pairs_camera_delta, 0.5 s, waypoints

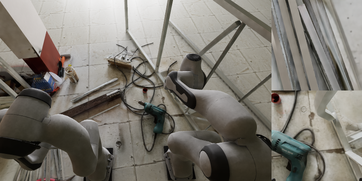R 265 2 967, -3 57 82, 100 -1 4, 78. L -572 368 1003, 0 54 84, 100 -2 1, 24. Camera 1127, 1 -54 -84

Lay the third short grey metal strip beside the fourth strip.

L: position x=+9 y=+79 z=-14 rotation rx=+0.7 ry=-8.0 rz=-11.1 grip=-1
